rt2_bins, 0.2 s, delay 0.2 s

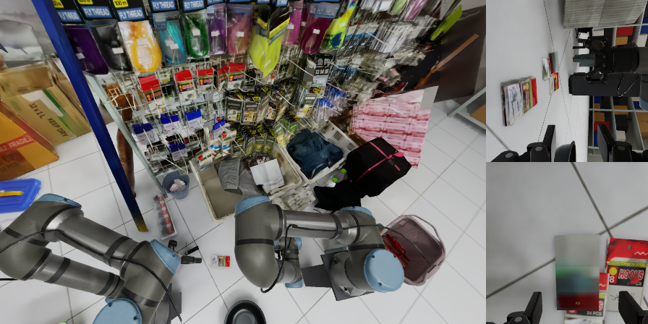R 179 -99 68, 0 0 -100, -100 9 0, 77. L 169 230 114, -16 -97 -17, -3 -17 99, 44. Camera 49 112 1250, 53 -16 -84, -16 -98 8

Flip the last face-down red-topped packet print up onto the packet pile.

0 127 120 110 129 131 127 31 128 128 128 128 128 128 127
